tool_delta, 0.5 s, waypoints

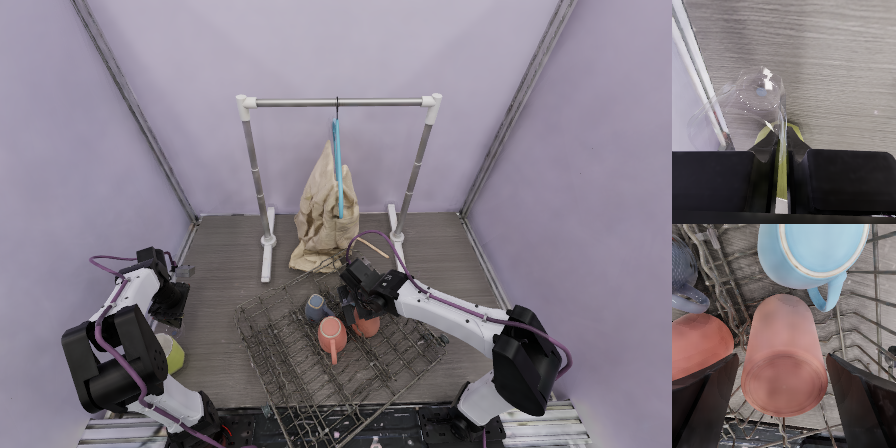R 90 746 353, -8 89 45, 95 -7 30, 88. L -454 773 332, -11 98 14, 99 11 3, 7. Camera 851, 0 73 68, 100 0 0

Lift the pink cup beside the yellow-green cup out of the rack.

R502500500502500501441 L504499501500500499525
